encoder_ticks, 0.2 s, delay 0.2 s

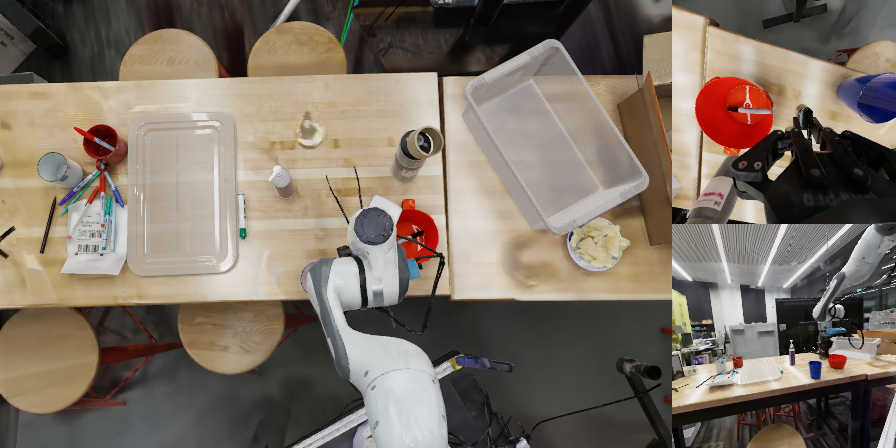R joints 1 -4 -27 -141 -2 137 -10, 420 -199 127, -3 0 -100, 24 97 0, 22. Camera 349 -83 1401, 12 -7 -99, -50 -86 0
2062,2000,1746,444,2024,3605,1933,22

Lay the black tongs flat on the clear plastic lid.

2100,2082,1792,501,2084,3626,2218,0
